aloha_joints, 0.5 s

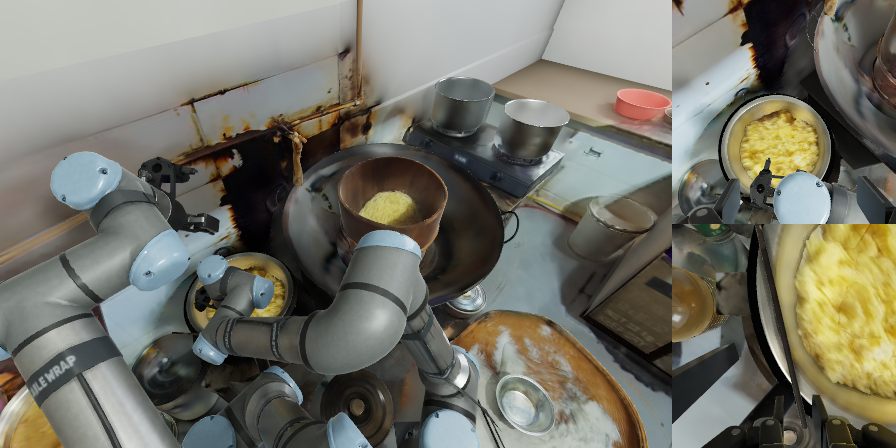R joints -21 -119 -95 -56 92 -6, 346 291 812, -2 1 -100, 96 -27 -2, 26. L joints -46 -54 -101 -91 71 41, 369 293 1245, 50 2 -87, -3 -100 -4, 88. Camera -101 -38 1747, 69 1 -72, -1 -100 -3
[-0.811, -0.938, -1.769, -1.596, 1.237, 0.718, 1.00, -0.375, -2.074, -1.664, -0.975, 1.597, -0.104, 0.30]

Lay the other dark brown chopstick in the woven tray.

[-0.811, -0.938, -1.769, -1.596, 1.237, 0.718, 1.00, -0.335, -2.249, -1.479, -0.988, 1.575, -0.279, 0.30]
